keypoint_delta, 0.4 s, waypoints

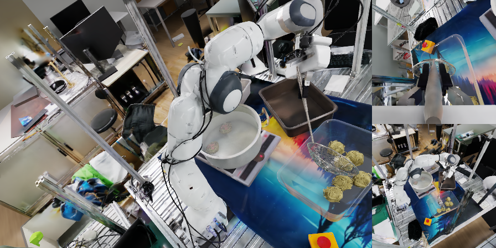R 189 629 640, -34 61 -72, -35 63 70, 12. Camera 1006, -27 66 70, 93 38 0

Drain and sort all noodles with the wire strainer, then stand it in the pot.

R497502502495505507503490490
